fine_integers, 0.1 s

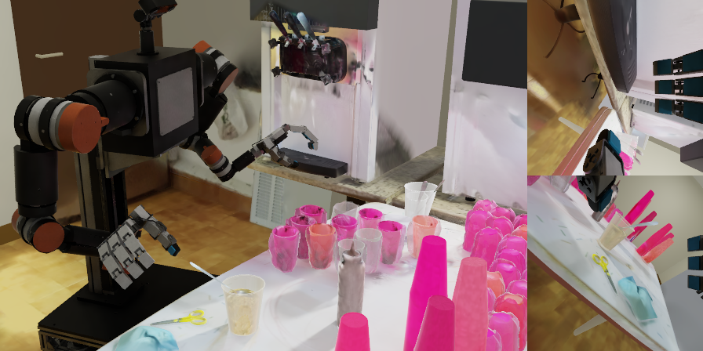R 278 -477 138, 78 0 -62, 1 100 2, 141, tips -102 -34 150, -163 -199 128, -134 -218 125, -105 -237 123. L 381 400 143, 68 9 -73, 35 83 43, 77, tips -102 54 142, -119 147 144, -91 163 142, -60 172 138. Camera 981 -1682 862, -32 88 -34, 94 34 0
27790,-47667,13803,228,22390,99,14059,-10165,-3357,14955,-16252,-19878,12823,-13403,-21794,12532,-10513,-23655,12288,38112,39989,14316,6600,23288,3780,7697,-10210,5354,14183,-11915,14685,14380,-9114,16268,14234,-6001,17246,13830

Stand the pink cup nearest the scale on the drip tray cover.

27790,-47667,13803,228,22390,99,14053,-10163,-3357,14955,-16254,-19880,12821,-13463,-21877,12473,-10529,-23679,12271,42457,34487,12126,7713,23624,1896,7944,-10210,5360,14181,-11909,14675,14380,-9125,16288,14235,-6018,17276,13835
